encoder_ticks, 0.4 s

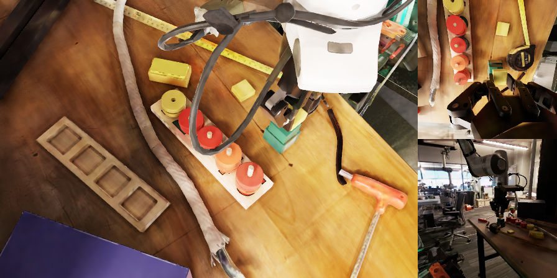R joints -1 5 13 -135 0 139 -72, 499 108 76, 0 1 -100, -99 12 0, 28. Camera 780 204 537, -34 -30 -89, -67 75 1
2036,2105,2196,517,2048,3635,1233,28

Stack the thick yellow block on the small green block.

2035,2112,2195,527,2038,3631,1237,0
